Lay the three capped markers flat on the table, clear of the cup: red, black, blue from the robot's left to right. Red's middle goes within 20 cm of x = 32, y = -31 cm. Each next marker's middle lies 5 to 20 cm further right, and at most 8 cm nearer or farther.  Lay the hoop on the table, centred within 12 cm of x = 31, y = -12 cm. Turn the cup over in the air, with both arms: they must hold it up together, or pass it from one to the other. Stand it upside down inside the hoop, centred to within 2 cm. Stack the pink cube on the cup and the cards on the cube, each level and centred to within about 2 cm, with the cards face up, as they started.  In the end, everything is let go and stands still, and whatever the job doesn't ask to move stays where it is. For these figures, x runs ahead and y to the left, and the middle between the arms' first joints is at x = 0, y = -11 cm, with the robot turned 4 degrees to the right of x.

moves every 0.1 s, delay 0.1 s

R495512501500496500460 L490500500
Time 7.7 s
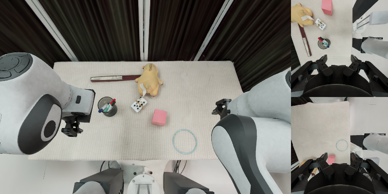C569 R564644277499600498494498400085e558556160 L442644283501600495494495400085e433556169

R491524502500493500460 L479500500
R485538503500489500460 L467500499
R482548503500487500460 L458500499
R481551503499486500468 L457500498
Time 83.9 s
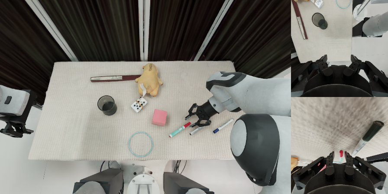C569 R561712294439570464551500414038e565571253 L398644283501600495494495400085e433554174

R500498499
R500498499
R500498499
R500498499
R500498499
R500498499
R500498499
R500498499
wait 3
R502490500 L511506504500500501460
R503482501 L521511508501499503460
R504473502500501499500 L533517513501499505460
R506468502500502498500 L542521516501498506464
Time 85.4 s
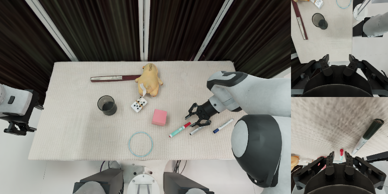C569 R560709295437570465550501414038e566570251 L401645284499600496494496400063e433553175

R507467500500503497500 L544522516501498506474
R507469497499505497500 L545522516501497506483
R505471493499508496500 L544522516501497505492
R504474491498510496500 L544521517501496505500
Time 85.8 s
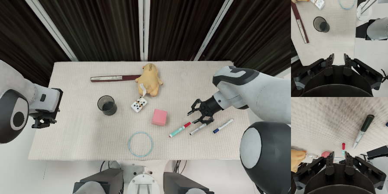C569 R562701298436570469546503411038e566566246 L414652289493600496495496400036e434552178

R503481490498508496500 L533516513501497504500
R501484491499510496500 L534516513501497504500
R501486492499513496500 L535518514502497505500
R500487493500516495500 L540520516502496505500
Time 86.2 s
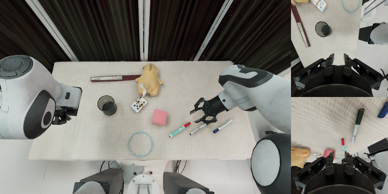C569 R563695297435571473538501408038e567561240 L424656293488599497496496400036e435551183

R500491495500513496500 L534517512501497504500
R499490495501514496500 L534519513501497504500
R499490496501516496500 L535520514501497505500
R499489497501518495500 L538522517502497506500
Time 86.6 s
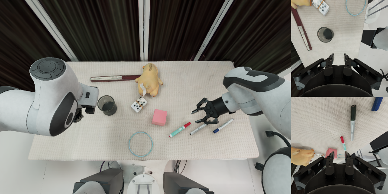C569 R563691296434573482527500404038e567558234 L434662296484599498498498400036e437549189

R499491496501515496500 L531517515501497505500
R498491496501514496500 L528522516501498505500
R498491496501514497500 L523524517501498506500
R498493497500513497500 L521525517501498506500
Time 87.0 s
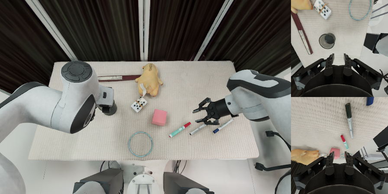C569 R563689297434574490516500401038e567555229 L442668298481598498499498400036e438548196

R498495496500511497500 L518522514501498505500
R498496496500509497500 L514520513501498504500
R498498497500507497500 L510518511501498504500
R498499497500506497500 L507515510502498503500
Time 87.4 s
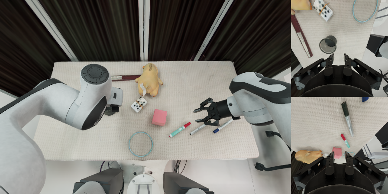C569 R563686296434575495508500400038e567553224 L447675301478597498500498400036e439548204

R498500498500506498500 L506513509502499503500
R498501498500505498500 L505511508502499503500
R498502498500505498500 L504509508501499503500
R499502498500504498500 L502508507501499502500
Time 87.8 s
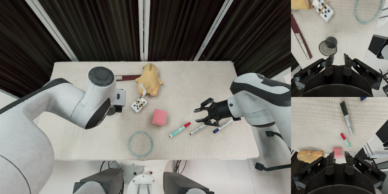C569 R563686296434575497504500400038e567553222 L448679301476597498500498400036e440548210

R499502498500504498500 L501508507
R498502497500503498500 L499508507
R498501498 L499506506502499502500
L498503506502499502500
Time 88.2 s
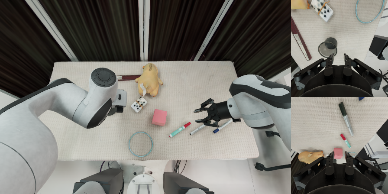C569 R563686296436576499501500400038e567552221 L449682302476597498500498400036e440548212

L498501506502499502500
L498500506502499502500
L498499506502499502500
L498499506502499502500
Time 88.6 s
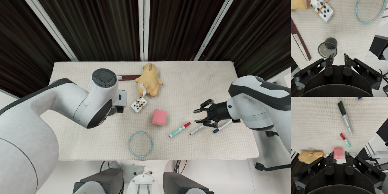C569 R562686296436577500501500400038e567552220 L449682302476597498500498400036e440548213

L499499505
L499500503
hold
hold
